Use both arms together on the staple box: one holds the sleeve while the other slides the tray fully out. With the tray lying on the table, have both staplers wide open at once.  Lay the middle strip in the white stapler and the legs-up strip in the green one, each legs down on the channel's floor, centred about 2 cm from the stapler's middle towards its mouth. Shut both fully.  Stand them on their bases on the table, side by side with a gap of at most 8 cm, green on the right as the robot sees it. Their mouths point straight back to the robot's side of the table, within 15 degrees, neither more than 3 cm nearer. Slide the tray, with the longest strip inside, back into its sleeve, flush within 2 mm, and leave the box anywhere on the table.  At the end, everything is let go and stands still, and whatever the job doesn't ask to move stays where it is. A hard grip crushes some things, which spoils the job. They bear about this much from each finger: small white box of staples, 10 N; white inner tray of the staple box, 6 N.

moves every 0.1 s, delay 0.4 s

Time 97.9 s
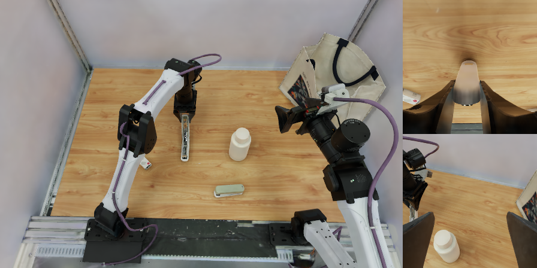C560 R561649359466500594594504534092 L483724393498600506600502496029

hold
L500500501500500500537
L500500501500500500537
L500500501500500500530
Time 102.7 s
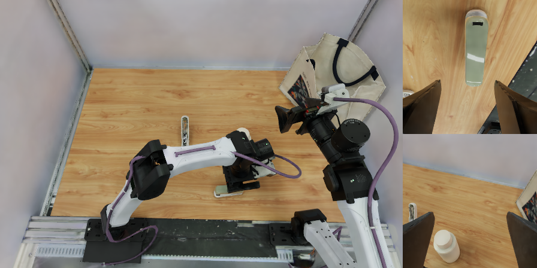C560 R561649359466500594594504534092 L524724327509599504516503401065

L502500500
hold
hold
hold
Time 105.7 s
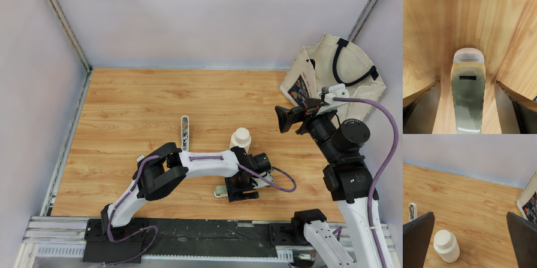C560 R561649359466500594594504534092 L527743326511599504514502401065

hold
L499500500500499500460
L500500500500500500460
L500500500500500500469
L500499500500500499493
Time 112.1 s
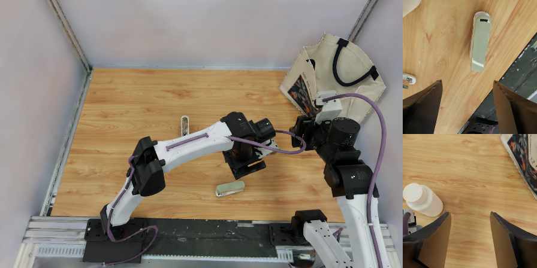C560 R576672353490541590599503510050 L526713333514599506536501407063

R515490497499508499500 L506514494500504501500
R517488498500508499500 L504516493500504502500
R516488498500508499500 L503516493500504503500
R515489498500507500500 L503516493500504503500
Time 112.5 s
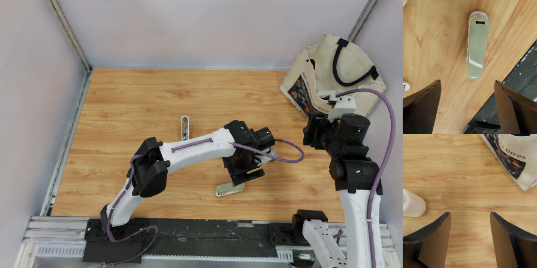C560 R584674352502548588600502497050 L527718331513599505533501406065

R514488497501507499500 L503516493500504503500
R514488498501507499500 L502518493499504504500
R513488498501506499500 L502518493499503504500
R510487498502505500500 L501517494499503504500
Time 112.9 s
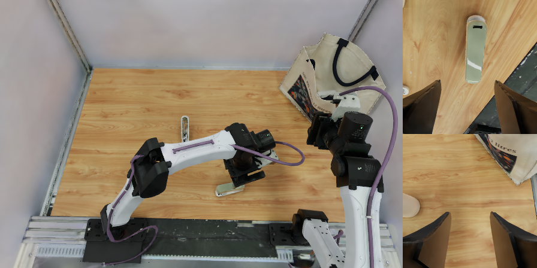C560 R587674352508551586600501490050 L527720330514599505532501405065

R507487499502503500500 L501516494499503504500
R504488499503502500500 L501514495499502504500
R503487499503502500500 L501513495500502503500
R503487499503502500500 L501513495500502503500
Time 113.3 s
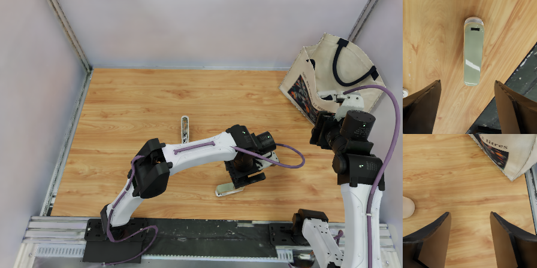C560 R591674351512552584599501486050 L528721330514599505531501405065

R503487499503502500500 L501512495500502503500
R503488500503502500500 L500510496499502503500
R502493500 L500508498
R501498500 L499503500
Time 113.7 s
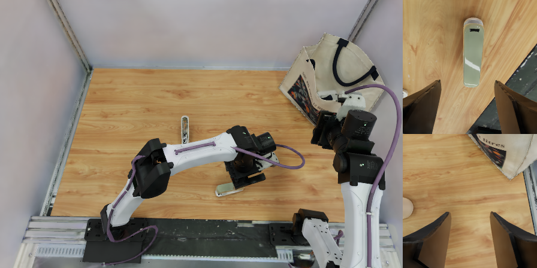C560 R591674351512553584599501485050 L528722330513599505531501405065

hold
L500497501
L500497501
L500497501
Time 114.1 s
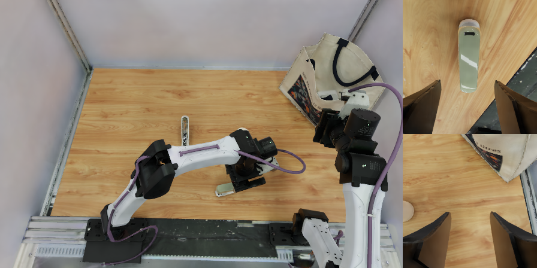C560 R591671351514550585599500484050 L528725328510599504529501404065

L500497501
L500497500
L500497500
L500497500
L500497500
L500497500
L500497500
L500497500
L500497500
L501497500
L501497500
L501497500
L502496501
L502495501
L502496501
L501498500
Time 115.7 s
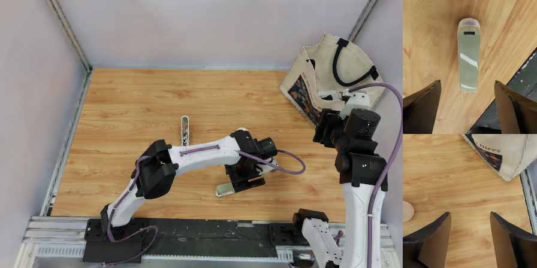C560 R592671351514550585599501484050 L527725328510599504529501404065

hold
hold
L499514499501501500500
L499527498
L498529498
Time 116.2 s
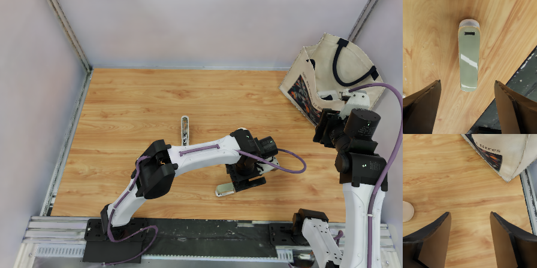C560 R592671351514550585599501484050 L528724328511599504529501404065

L499531499
L503527500
L504527500
L502523500
L501522500
L500523499
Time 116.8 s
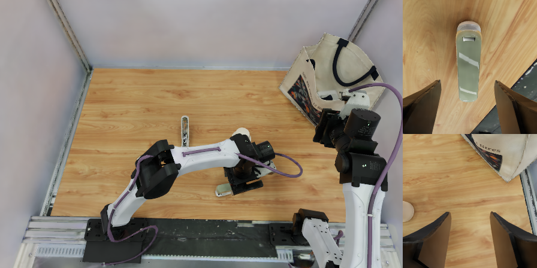C560 R592671351514550585599501484050 L527732328510599504529501404065

L497525498
L496526498
L497526498
L497526498
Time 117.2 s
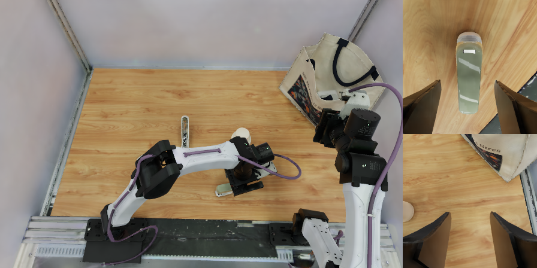C560 R592671351514550585599501484050 L528734328513599505529501404065

L496527498499501503500
L495526497499501504500
L494525497499501504500
L494523497499501504500
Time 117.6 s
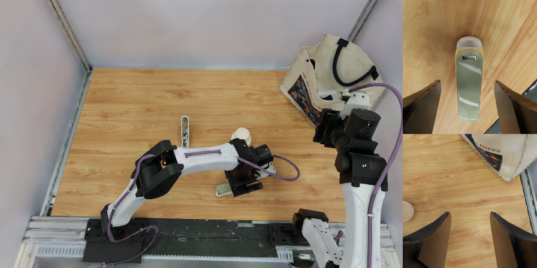C560 R592671351514550585599501484050 L528736328513599505529501404065

L493522497499501504500
L493521497499501504500
L493521497499501504500
L494519497499501504500
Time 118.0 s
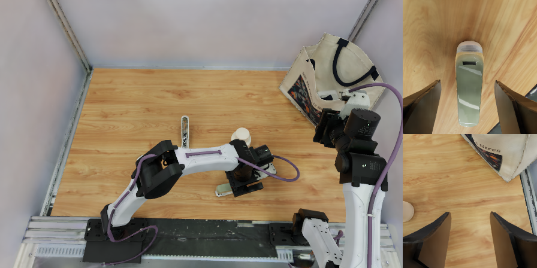C560 R592671351514550585599501484050 L529738329514599506529501404065

L497512498
L499505499
hold
L501498500
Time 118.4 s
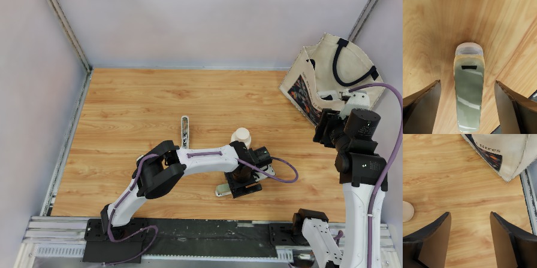C560 R592671351514550585599501484050 L527742328511599505528501404065

L500497500
L500497500
L500497500
L500497500
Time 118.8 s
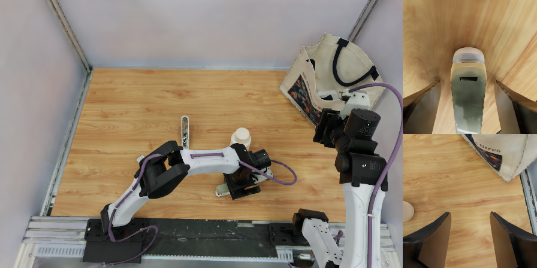C560 R592671351514550585599501484050 L527744328510599504528501404065

L500497500
L500497500
L500497500
L500497500
L500497500
L500498500
L500498500
L500498500
L500498500
L500498500
L500498500500500500460
L500498500500500500460
L500498500500500500466
L501498500500500500491
L501498500500500500491
L501498500500500500491
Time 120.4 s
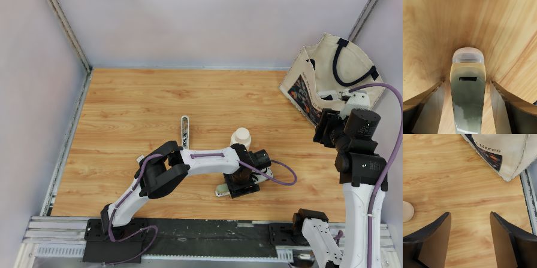C560 R592671351514550585599501483050 L527744328510599504528501404042

L501482501500499499490
L501466503
L499444508501494497490
L500427514502490494490
L497418518503487493490
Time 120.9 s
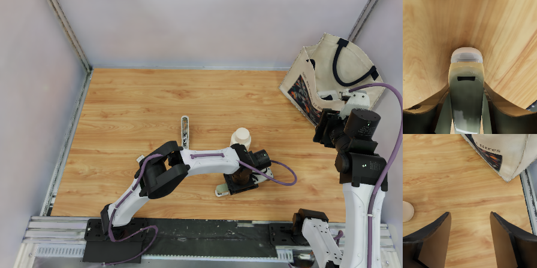C560 R592671351514550585599501483050 L527744328510599504527501404029

L493417519502485494490
L486425524501481496490
L482433525500478498490
L478448528499474499490
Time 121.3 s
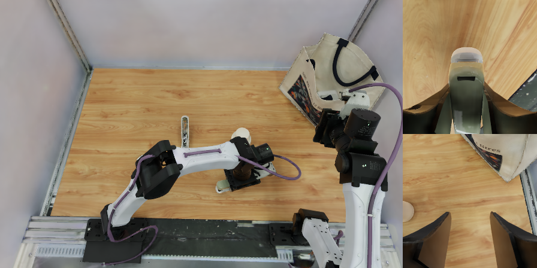C560 R592671351514550585599501483050 L528727329513599506530502405029

L477460530498472499490
L477479531497470500490
L478490532497470501490
L482499533497470500490
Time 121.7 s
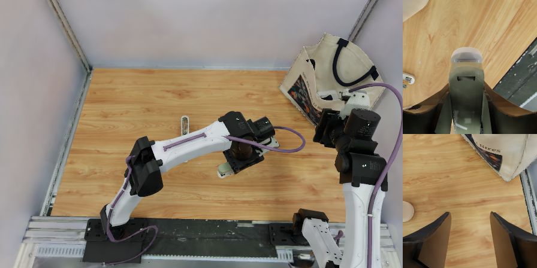C560 R592671351514550585599501483050 L526703337519597512546501411029

L486503535498470499490
L488509536498469499490
L490511538498469499490
L491518539498469499490
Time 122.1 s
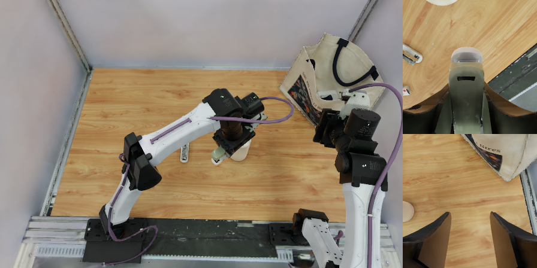C560 R592671351514550585599501483050 L519695346517597515568499427029

L491523540498469499490
L491534538497471500490
L492544537497472501490
L496546531497477501490
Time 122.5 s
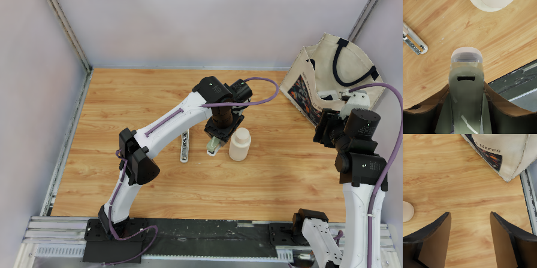C560 R592671351514550585599501483050 L513695355514597518585498448029

L499551527497481502490
L502553525498484501490
L501558523498486502490
L501548520498489501490
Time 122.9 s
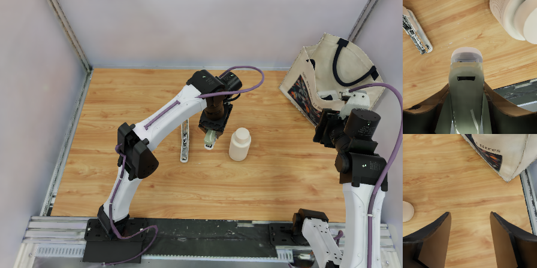C560 R592671351514550585599501483050 L508701363508598518596498471029

L501549521499489502490
L501551522499489501490
L499557521498488502490
L497551518498490502490
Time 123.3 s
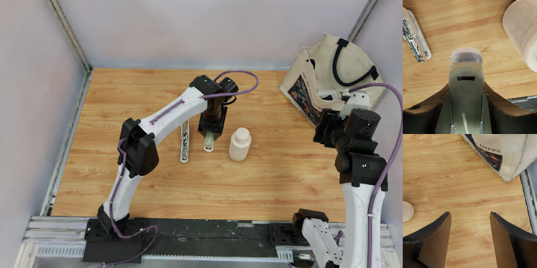C560 R592671351514550585599501483050 L507713367503599515598499482029

L497548517498490502490
L498542515499491502490
L499540514499492501490
L497540512498493502490
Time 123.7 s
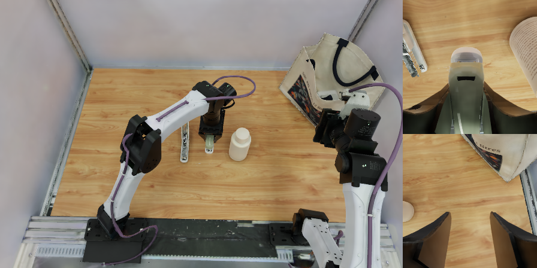C560 R592671351514550585599501483050 L507722369501599514599500488029

L495537510498493502490
L495533509499494502490
L496530507499495502490
L497529506499496502490
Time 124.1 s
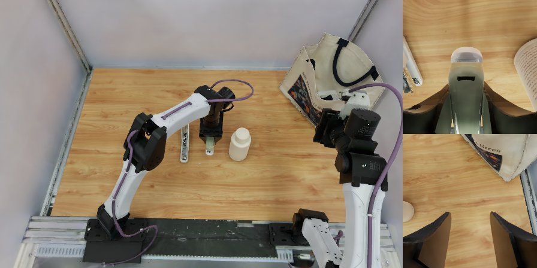C560 R592671351514550585599501483050 L507730372500599513600501493029

L496529506499496502490
L495530505499496502490
L495530505499496502490
L496527505499497502490
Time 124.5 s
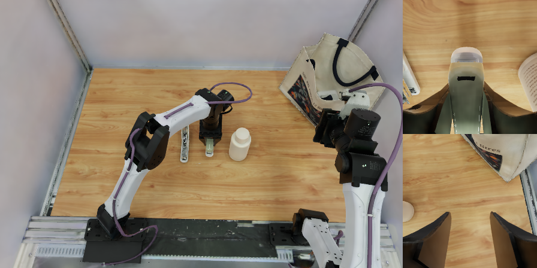C560 R592671351514550585599501483050 L507735373500599513600501495029

L496524506499497502490
L495522505499497502490
L495521504498497502490
L494520504498497502490
